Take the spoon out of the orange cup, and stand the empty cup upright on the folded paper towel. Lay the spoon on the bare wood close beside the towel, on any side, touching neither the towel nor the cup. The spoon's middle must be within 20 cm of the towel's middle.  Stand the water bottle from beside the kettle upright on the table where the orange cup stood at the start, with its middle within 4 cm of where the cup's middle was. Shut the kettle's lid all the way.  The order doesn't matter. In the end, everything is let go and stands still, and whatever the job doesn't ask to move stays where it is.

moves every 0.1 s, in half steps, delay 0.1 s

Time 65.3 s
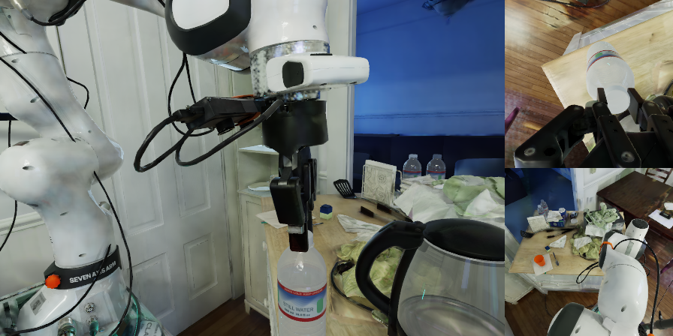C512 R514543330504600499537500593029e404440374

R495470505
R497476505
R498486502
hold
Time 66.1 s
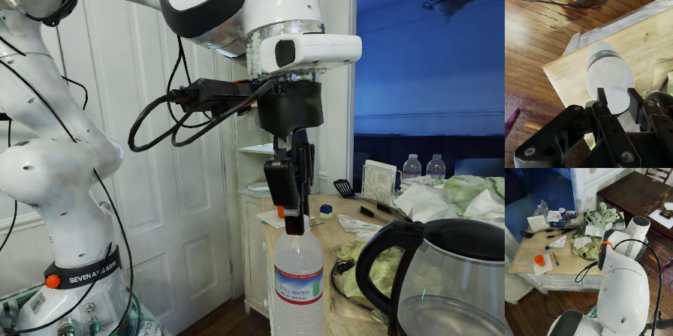C512 R513538331505600499539499592029e402441375

R502506498
R502506498
R502504498
hold
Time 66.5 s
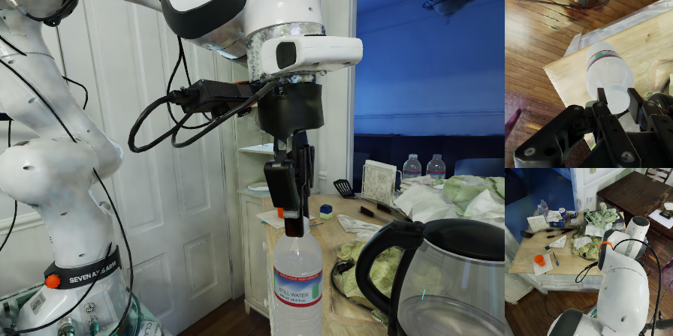C512 R513539331504600499539500592029e402441374

hold
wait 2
R510498527
R517498554
R524498581
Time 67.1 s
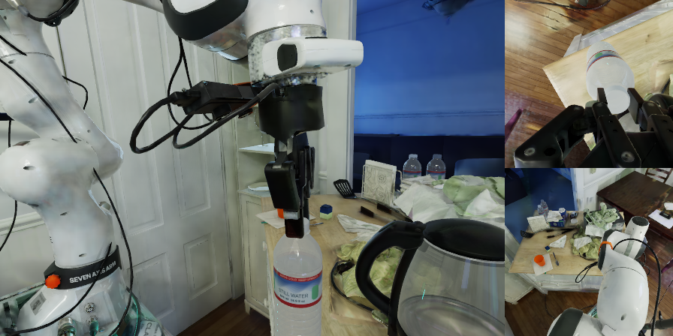C512 R514539332504600498539500592029e402441375

R524500595
R517502601
R510504600
R504504599
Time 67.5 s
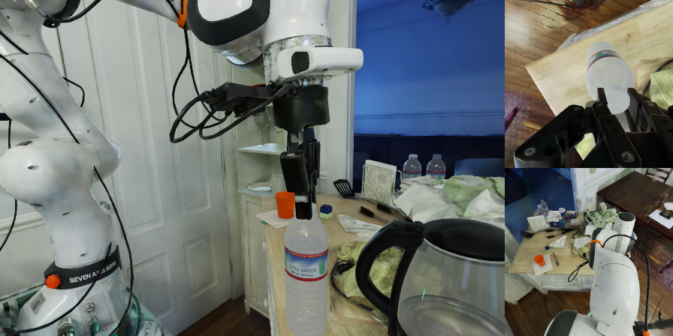C512 R519538345504600497538502592029e403441376

R500502599
R499502602506502497490
R497502604508502497490
R493502607508502497490
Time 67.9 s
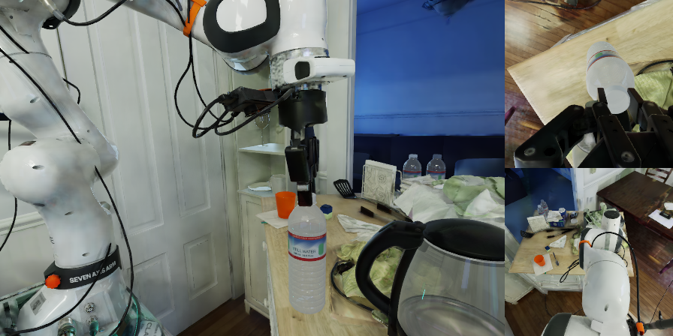C512 R521538358504600495538503592029e404440377

R491502607508502499490
R489502605508502499490
R487502604508502499490
R482502602508502499490
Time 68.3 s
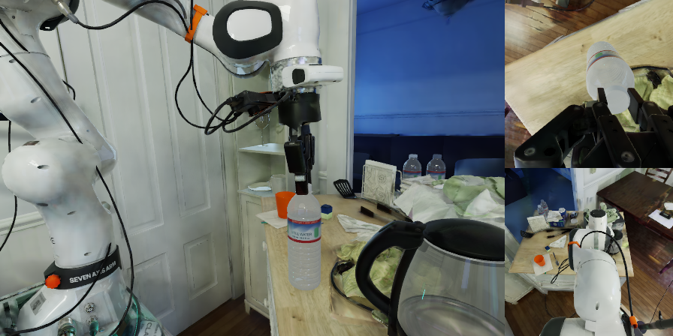C512 R523538373504600495538503592029e404440378

R480502603508502499490
R478502603506502499490
R476502601506502499490
R474502600506502501490
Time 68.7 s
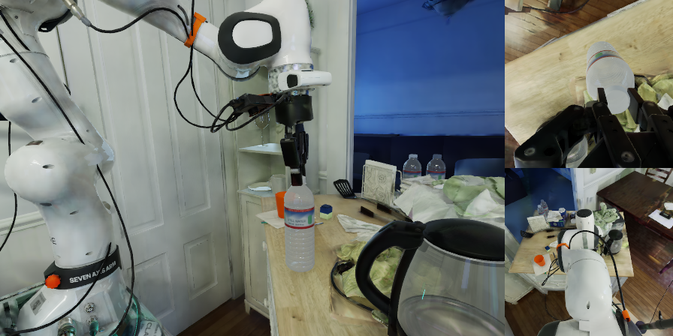C512 R523538388505600495538503592029e404440379

R474502598508502501490
R471502596508502501490
R471504596506502501490
R474516585506502501490
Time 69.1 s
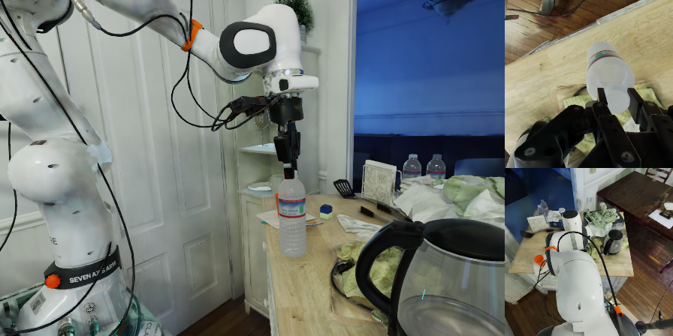C512 R521538403505600496538502593029e404440380

R478526573506502501490
R481534558507504503490
R488542536507504503490
R491546522507504503490
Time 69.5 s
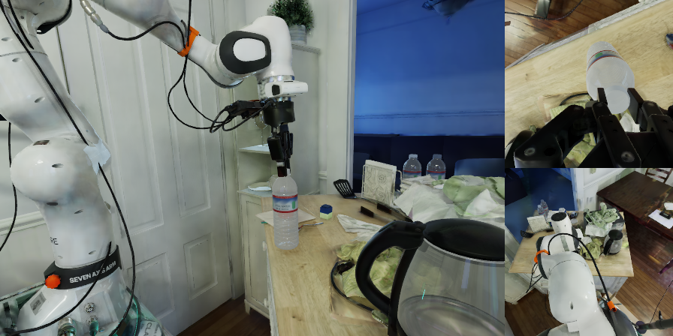C512 R518540414505600495538502593029e404440381

R492544513508502501490
R491538510508502501490
R489532510506502501490
R489528510506502501490
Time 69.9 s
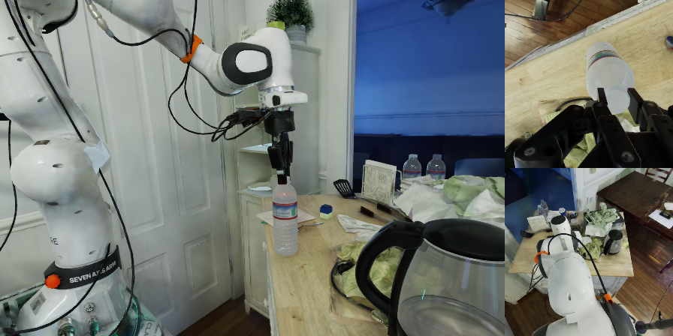C512 R518546415505600495538502593029e407440382

R489526508506502501490
R489528508506502501490
R489524506506502501490
R491518506506502501490
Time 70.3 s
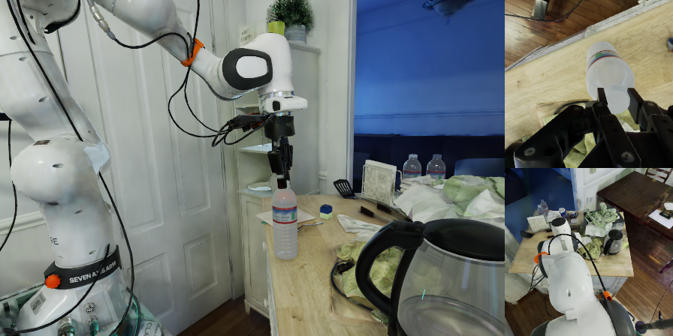C512 R518548415505600496538502593029e408440383

R491514506506502501490
R491510506506502501490
R491508506506502501490
R491508506506502501490
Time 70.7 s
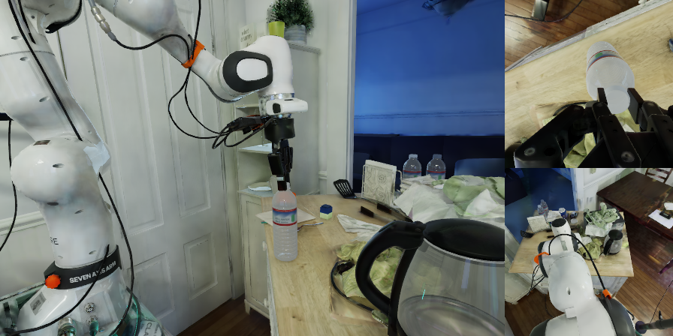C512 R518549416505600496538502593029e409440383

R490508504
R492506501
R494502499
R493502497
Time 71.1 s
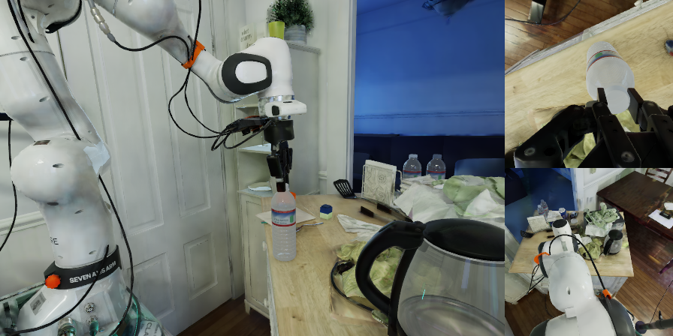C512 R518550417504600498539500592029e408440383

R493502497
R495502497
R495502497
R497502496
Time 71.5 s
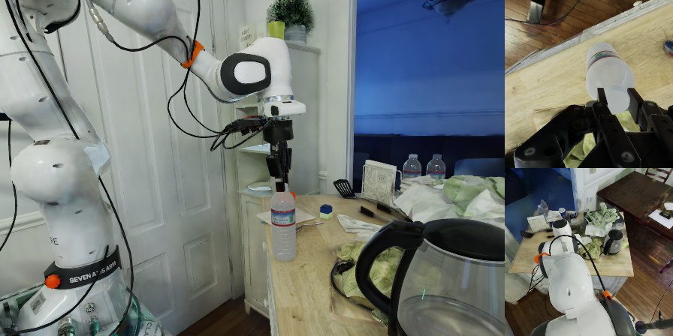C512 R517550417505600498539500592029e408440383

hold
hold
hold
hold
R500502498500502500524
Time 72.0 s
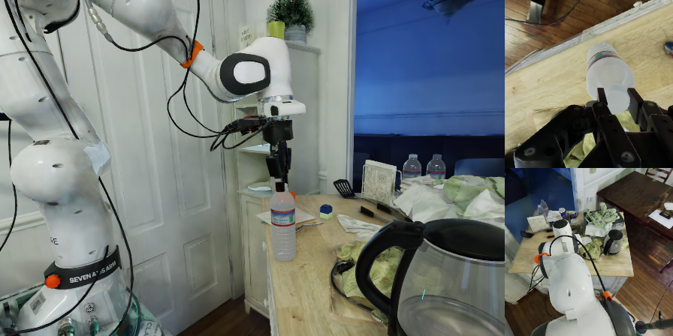C512 R517550416505600499538500592029e408440382

R500502498500502500524
R498502498500500500524
R498502500500500500516
R500500500500500500507
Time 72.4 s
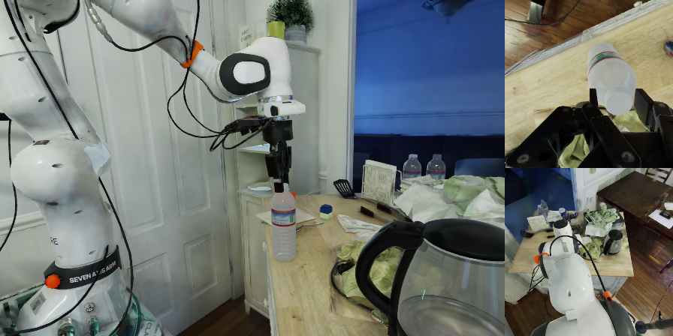C512 R517550416505600499539499592049e407440382

hold
hold
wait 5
R500456502500500500517
R498410502500500500517
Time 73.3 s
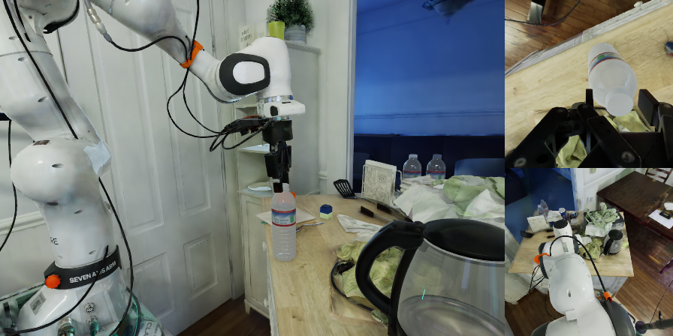C512 R517550416505600499539499592054e407440382

R496370503500500500532
R494344503500500502523
R494384501498500502515
R496432501498500502505
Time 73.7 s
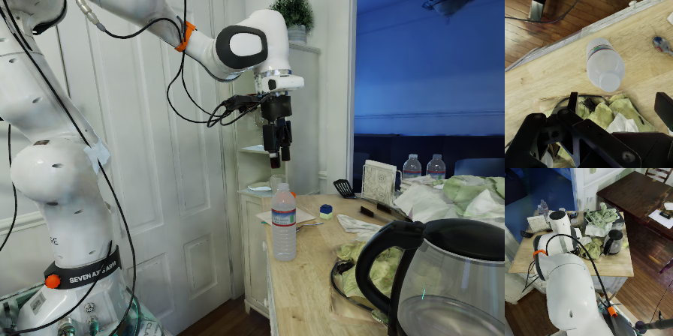C512 R517534416506600499539499592085e401441381

R498478500
R500500500499500506500
R500504500499500506500
R502504500499500506500
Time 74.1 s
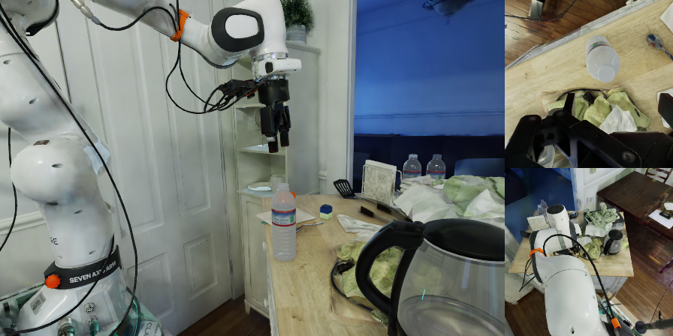C512 R516528416507600499539498592088e398441380

R504502501
R504498501
R504498501
R502498502
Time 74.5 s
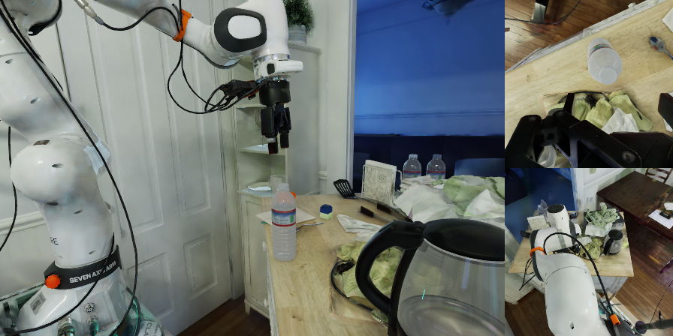C512 R516528416505600498539500592088e400441380

hold
hold
hold
hold
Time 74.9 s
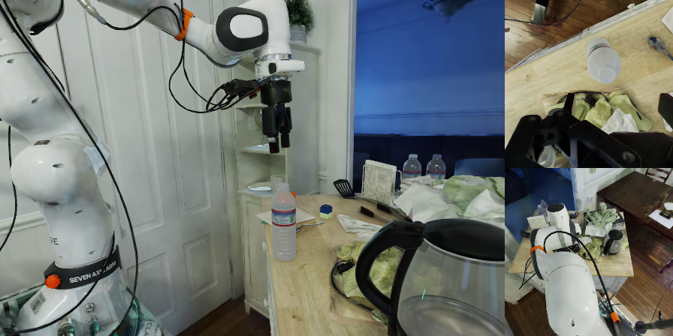C512 R517528416504600499539500592088e400441380

hold
hold
hold
hold
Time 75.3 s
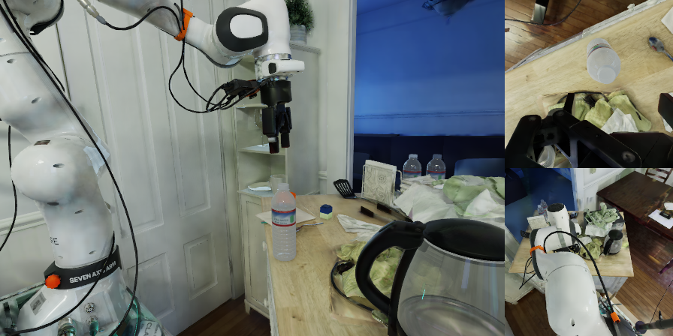C512 R517528417504600499539500592088e400441380

hold
hold
hold
hold
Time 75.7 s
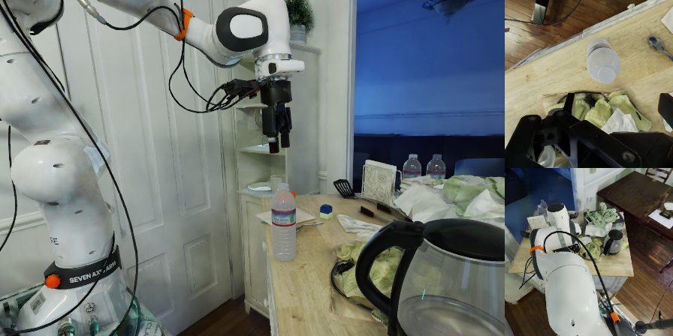C512 R517528417504600499539500592088e400441380

hold
hold
hold
hold
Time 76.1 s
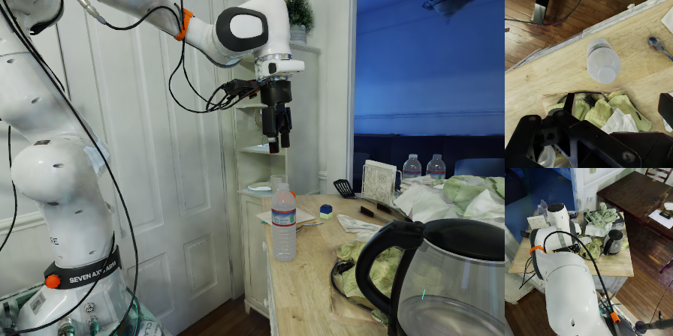C512 R517528417504600499539500592088e400441380

done
